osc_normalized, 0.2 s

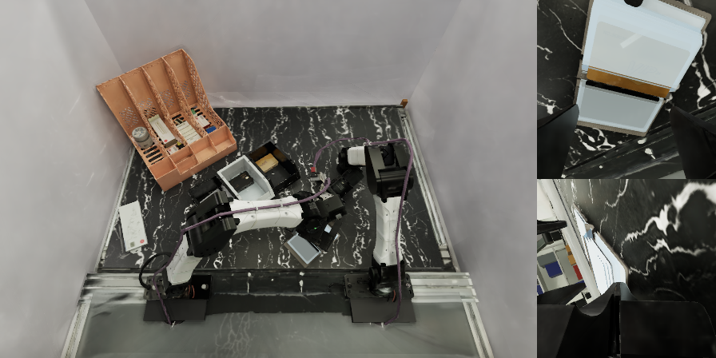R 227 -162 12, -50 70 -51, 31 -40 -86, 0. L 144 -106 45, 23 -20 -95, -52 -85 5, 92. Camera -182 10 962, 51 1 -86, 0 -100 -2

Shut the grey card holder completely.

[0.000, 0.000, 0.000, 0.000, 0.000, 0.000, 1.00, -0.043, 0.079, 0.007, -0.039, 0.046, 0.406, -0.53]
